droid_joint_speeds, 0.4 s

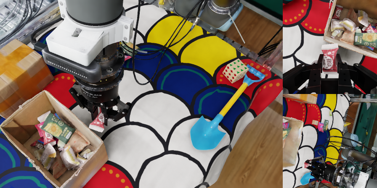R joints 1 -73 69 -92 -89 -13, 648 127 222, 13 2 -99, 28 -96 2, 29. Camera 784 327 744, -41 -28 -87, -62 79 4

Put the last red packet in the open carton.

[-0.06, 0.18, -0.06, -0.17, 0.03, -0.05, 0.64]
